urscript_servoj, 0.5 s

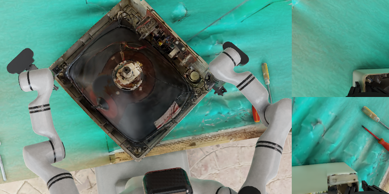R joints 57 81 -126 -62 -105 -97 266, 334 -282 117, -17 -12 -98, -79 -58 21, 19. L joints -55 -99 71 40 154 86 -213, 476 303 97, 19 -3 -98, 57 -81 13, 19. Camera 253 97 1449, 7 -9 -99, -15 -99 8
servoj([0.9949, 1.4172, -2.1983, -1.0893, -1.8272, -1.6875, 4.6363]) # right
rq_move(179) # right
servoj([-0.9629, -1.7209, 1.2319, 0.7041, 2.6836, 1.5057, -3.7215]) # left
rq_move(179) # left

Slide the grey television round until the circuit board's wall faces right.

servoj([0.9652, 1.4225, -2.2138, -1.0931, -1.8339, -1.6856, 4.6318]) # right
rq_move(184) # right
servoj([-0.9783, -1.7438, 1.2230, 0.6618, 2.6827, 1.4431, -3.7132]) # left
rq_move(185) # left
